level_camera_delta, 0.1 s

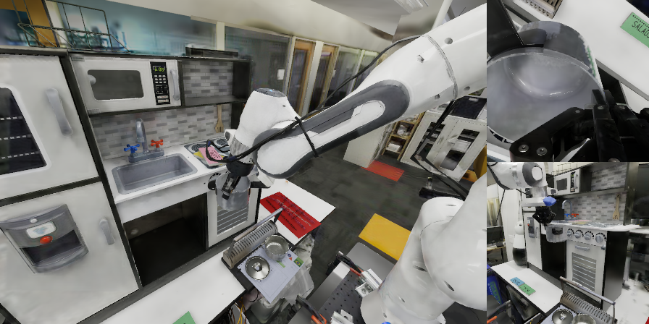R -29 395 496, -27 95 12, -31 3 -95, 5. Camera 907, 3 48 88, 100 -6 0

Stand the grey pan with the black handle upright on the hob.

R525423526497514502495
